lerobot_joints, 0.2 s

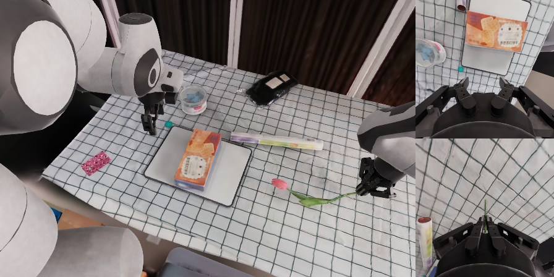R joints -1 23 -2 -127 15 142 -6, 520 -255 51, -11 15 -98, -80 -59 0, 5. L joints 29 0 -16 -144 1 143 44, 447 363 145, -1 0 -100, -97 -25 1, 76. Camera -3 0 795, 55 24 -80, 40 -92 -1
{"right_j1.pos": -0.9, "right_j2.pos": 22.8, "right_j3.pos": -2.1, "right_j4.pos": -127.0, "right_j5.pos": 14.9, "right_j6.pos": 142.2, "right_j7.pos": -6.4, "right_grip.pos": 6, "left_j1.pos": 29.5, "left_j2.pos": -0.3, "left_j3.pos": -15.6, "left_j4.pos": -143.8, "left_j5.pos": 0.8, "left_j6.pos": 142.8, "left_j7.pos": 43.7, "left_grip.pos": 90}

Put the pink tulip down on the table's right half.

{"right_j1.pos": -1.1, "right_j2.pos": 23.3, "right_j3.pos": -1.8, "right_j4.pos": -126.7, "right_j5.pos": 13.8, "right_j6.pos": 142.4, "right_j7.pos": -6.3, "right_grip.pos": 0, "left_j1.pos": 31.9, "left_j2.pos": -2.4, "left_j3.pos": -12.8, "left_j4.pos": -147.6, "left_j5.pos": -0.8, "left_j6.pos": 145.4, "left_j7.pos": 39.7, "left_grip.pos": 90}
